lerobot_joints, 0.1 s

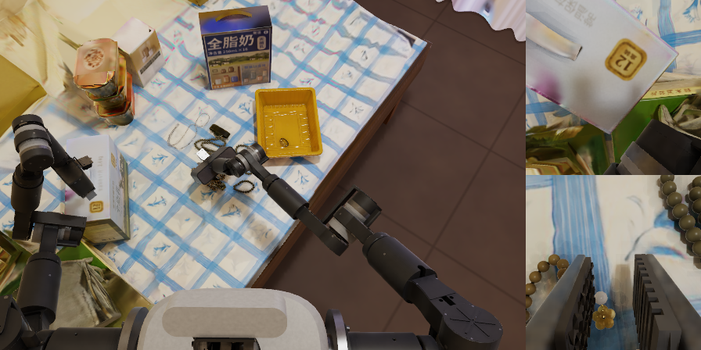R joints -41 110 44 -33 26 43 -6, 631 162 32, 44 45 -78, 72 -69 0, 17. L joints 25 76 -66 -107 -69 151 -20, 419 425 324, 0 1 -100, -70 -71 0, 80. Camera -31 -48 1345, 43 1 -90, 1 -100 0
{"right_j1.pos": -40.9, "right_j2.pos": 110.3, "right_j3.pos": 44.3, "right_j4.pos": -32.6, "right_j5.pos": 26.4, "right_j6.pos": 42.9, "right_j7.pos": -6.1, "right_grip.pos": 21, "left_j1.pos": 25.5, "left_j2.pos": 75.8, "left_j3.pos": -66.4, "left_j4.pos": -106.9, "left_j5.pos": -69.1, "left_j6.pos": 150.8, "left_j7.pos": -19.8, "left_grip.pos": 100}

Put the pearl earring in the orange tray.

{"right_j1.pos": -41.0, "right_j2.pos": 110.3, "right_j3.pos": 44.5, "right_j4.pos": -32.3, "right_j5.pos": 26.7, "right_j6.pos": 42.5, "right_j7.pos": -6.6, "right_grip.pos": 20, "left_j1.pos": 25.4, "left_j2.pos": 75.6, "left_j3.pos": -66.5, "left_j4.pos": -106.9, "left_j5.pos": -69.2, "left_j6.pos": 150.9, "left_j7.pos": -19.7, "left_grip.pos": 100}
